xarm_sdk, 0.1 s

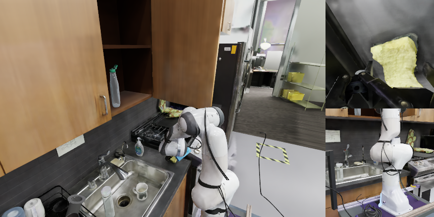R 405 -362 19, 28 -24 -93, 33 93 -14, 83. Camera -61 615 877, 46 -81 -36, -87 -49 0
arm.set_servo_cartesian([405.2, -361.5, 19.2, -171.2, 20.2, 163.6])
arm.set_gripper_position(794)

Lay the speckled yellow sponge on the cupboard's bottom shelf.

arm.set_servo_cartesian([406.9, -362.9, 16.2, -171.4, 20.1, 163.3])
arm.set_gripper_position(789)
